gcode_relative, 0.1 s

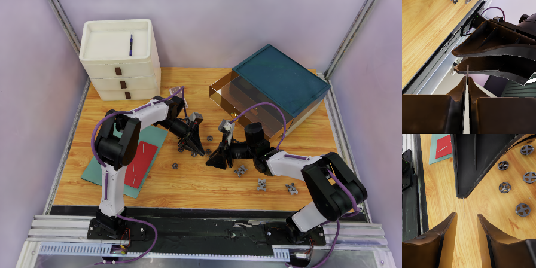R 234 -13 98, 11 95 -31, 87 -24 -42, 29. L 256 17 117, -39 -83 -40, 22 -51 83, 0. Camera -164 1 957, 51 2 -86, 3 -100 -1

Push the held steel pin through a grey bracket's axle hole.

T1 G91 G1 X-0.1 Y-3.7 Z-1.1 A-2.4 B1.0 C-0.6 S61.8
T2 G91 G1 X3.2 Y3.3 Z-0.6 A2.8 B0.2 C2.3 S0.0
